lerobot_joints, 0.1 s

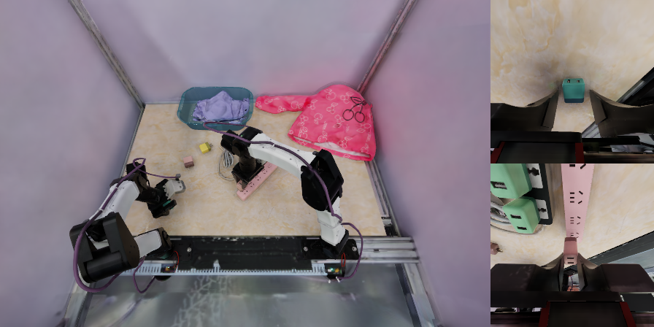R joints 50 117 101 -74 2 93, 234 15 95, 0 -1 -100, -69 -72 1, 27. L joints 19 69 34 -50 20 81, 170 337 23, 15 -30 -94, -89 -46 0, 65. Camera -107 -21 856, 49 3 -87, 0 -100 -3
{"right_j1.pos": 49.6, "right_j2.pos": 117.1, "right_j3.pos": 100.5, "right_j4.pos": -73.5, "right_j5.pos": 1.7, "right_j6.pos": 93.0, "right_grip.pos": 31, "left_j1.pos": 18.9, "left_j2.pos": 69.5, "left_j3.pos": 33.6, "left_j4.pos": -50.4, "left_j5.pos": 19.8, "left_j6.pos": 80.7, "left_grip.pos": 75}

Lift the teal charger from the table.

{"right_j1.pos": 49.6, "right_j2.pos": 118.1, "right_j3.pos": 100.7, "right_j4.pos": -73.7, "right_j5.pos": 1.9, "right_j6.pos": 93.0, "right_grip.pos": 14, "left_j1.pos": 18.9, "left_j2.pos": 69.5, "left_j3.pos": 33.6, "left_j4.pos": -50.4, "left_j5.pos": 19.8, "left_j6.pos": 80.7, "left_grip.pos": 31}
